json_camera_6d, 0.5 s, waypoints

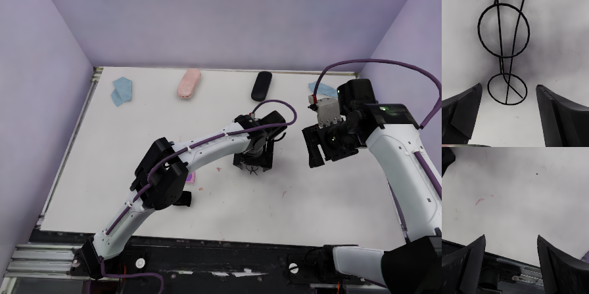R 279 31 678, -11 20 97, 94 -29 17, 64. L 110 64 833, 15 25 96, 98 9 -18, 69. Camera 778, 0 -49 -87
{"right": {"position": [0.279, 0.031, 0.678], "rotation": [-0.312, -0.938, 0.154, 0.944, -0.286, 0.167], "gripper": 0.064}, "left": {"position": [0.110, 0.064, 0.833], "rotation": [0.132, -0.963, 0.235, 0.979, 0.090, -0.181], "gripper": 0.069}}

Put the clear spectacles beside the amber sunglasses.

{"right": {"position": [0.279, 0.031, 0.678], "rotation": [-0.312, -0.937, 0.155, 0.944, -0.286, 0.167], "gripper": 0.063}, "left": {"position": [0.111, 0.058, 0.836], "rotation": [0.111, -0.968, 0.224, 0.981, 0.071, -0.178], "gripper": 0.070}}
